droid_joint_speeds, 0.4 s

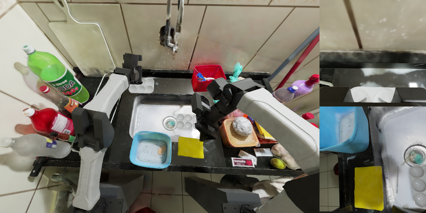R joints 20 116 101 -79 -35 -58, 300 -122 108, -27 51 -82, 92 -12 -38, 73. L joints -10 149 135 -33 -7 -7, 623 210 38, 68 0 -73, 0 -100 0, 18. Camera 159 57 625, 45 2 -89, 4 -100 0

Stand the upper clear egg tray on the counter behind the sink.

[0.05, 0.30, 0.07, 0.03, -0.13, 0.03, 0.01, 0.00, 0.00, 0.00, 0.00, 0.00, 0.00, 1.00]
